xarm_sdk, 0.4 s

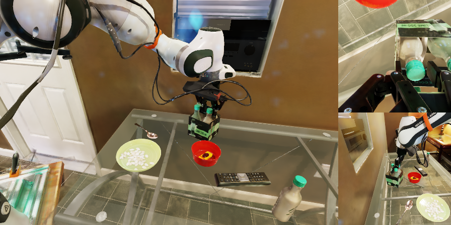R 759 167 160, 20 10 -98, -48 88 0, 43. Camera 338 -379 544, 33 80 -51, 93 -38 1
arm.set_servo_cartesian([758.7, 167.0, 159.7, -179.9, 12.8, -151.5])
arm.set_gripper_position(416)

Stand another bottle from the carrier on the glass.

arm.set_servo_cartesian([758.0, 166.9, 163.6, -179.9, 12.8, -151.0])
arm.set_gripper_position(5)
